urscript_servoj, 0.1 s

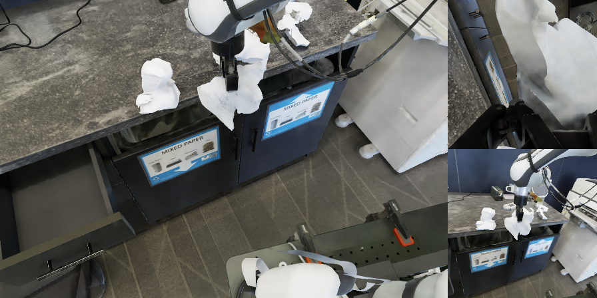R joints 1 27 23 -107 -11 125 -57, 552 233 87, -14 -2 -99, -99 6 14, 45. Camera 25 351 685, 51 -10 -85, -19 -98 0
servoj([0.0247, 0.4798, 0.3970, -1.8684, -0.1948, 2.1827, -0.9962])
rq_move(126)

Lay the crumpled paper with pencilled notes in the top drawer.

servoj([0.0454, 0.4634, 0.4145, -1.9127, -0.1242, 2.2201, -0.8853])
rq_move(240)
